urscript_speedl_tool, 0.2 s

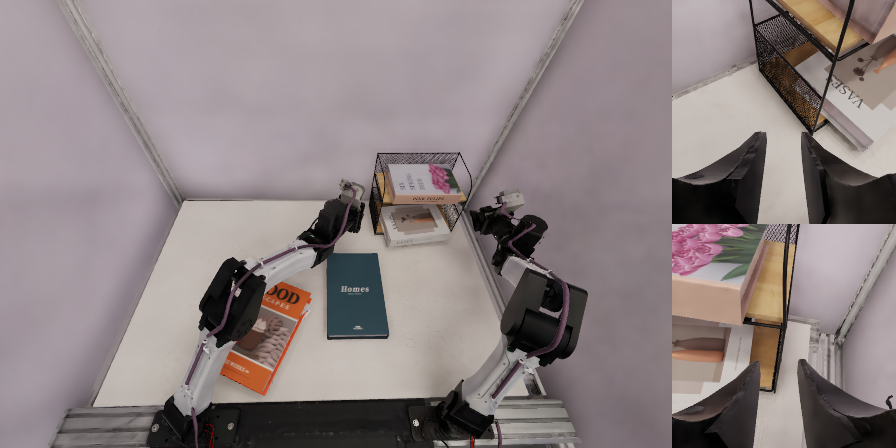R 470 642 606, -19 4 98, 97 -12 19, 28. L 91 664 609, 51 19 84, 86 -3 -52, 29. Camera 836, 3 77 64, 100 -3 0

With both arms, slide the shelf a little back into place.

speedl(in_tool([0.005, 0.003, 0.012, -0.01, 0.03, 0.15]), a=5) # right
rq_move(175) # right
speedl(in_tool([-0.004, 0.035, 0.035, -0.11, 0.12, 0.03]), a=5) # left
rq_move(173) # left
